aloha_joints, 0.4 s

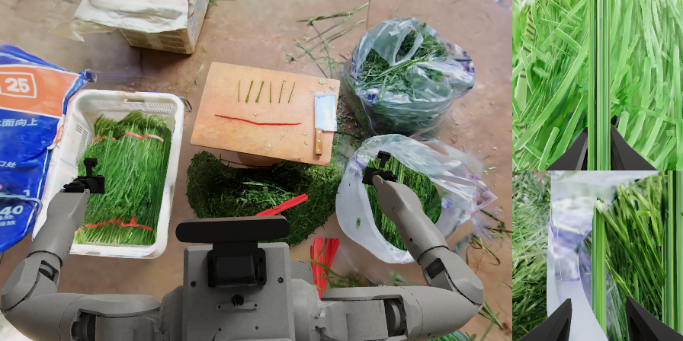R joints -1 -56 30 82 -86 -31 -27, 492 -520 -66, 40 -11 -91, -32 -95 -2, 44. L joints 10 58 -38 -64 57 24 11, 537 580 -85, 50 -6 -86, -11 -99 0, 17. Camera 40 -33 1367, 33 -1 -94, -5 -100 0
[0.168, 1.012, -0.659, -1.112, 0.999, 0.420, 0.186, 0.18, -0.021, -0.984, 0.523, 1.425, -1.503, -0.533, -0.479, 0.48]

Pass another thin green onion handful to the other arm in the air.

[0.188, 0.987, -0.675, -1.061, 0.975, 0.402, 0.211, 0.13, -0.028, -0.973, 0.531, 1.402, -1.495, -0.532, -0.480, 0.49]
